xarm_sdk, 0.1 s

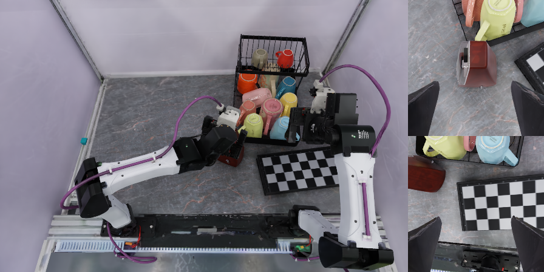R 234 -288 282, 64 13 -76, 3 -99 -14, 87. L 255 -56 224, 77 -37 -52, -44 -90 -1, 87. Camera -154 -20 965, 49 5 -87, 1 -100 -5
right.set_servo_cartesian([233.5, -287.6, 281.8, -169.5, -39.6, -4.8])
right.set_gripper_position(850)
left.set_servo_cartesian([255.5, -56.1, 224.2, -178.4, -58.6, -27.3])
left.set_gripper_position(850)

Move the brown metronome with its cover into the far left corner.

left.set_servo_cartesian([257.1, -57.2, 224.2, -178.6, -58.9, -27.2])
